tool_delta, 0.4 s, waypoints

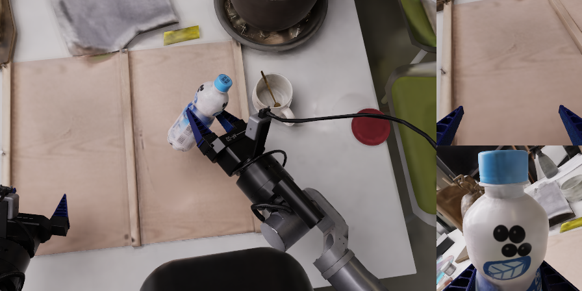R -35 943 312, -61 2 79, 64 60 48, 57. L -370 1024 152, 9 58 81, 99 1 -11, 103. Camera 1116, 0 97 24, 100 0 0

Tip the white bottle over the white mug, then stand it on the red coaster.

R579530494493513582460
